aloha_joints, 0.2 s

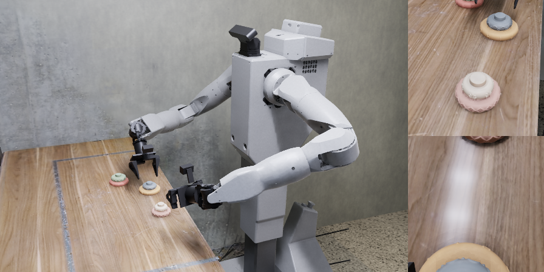R joints -38 -37 48 97 -6 -34 67, 559 -19 86, -1 66 -75, 100 4 2, 79. L joints 50 79 -71 -95 63 -10 57, 537 318 157, 20 -92 -34, -98 -21 0, 89. Torso joints -275. Base. Camera 1016 1689 903, -36 -87 -34, -92 39 0
[0.880, 1.376, -1.248, -1.652, 1.096, -0.169, 0.998, 0.99, -0.671, -0.650, 0.841, 1.698, -0.112, -0.593, 1.168, 0.88, -0.275, 0.000, 0.000, 0.000]

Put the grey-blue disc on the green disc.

[0.880, 1.376, -1.248, -1.652, 1.096, -0.169, 0.998, 1.00, -0.656, -0.690, 0.824, 1.713, -0.131, -0.563, 1.188, 0.89, -0.275, 0.000, 0.000, 0.000]
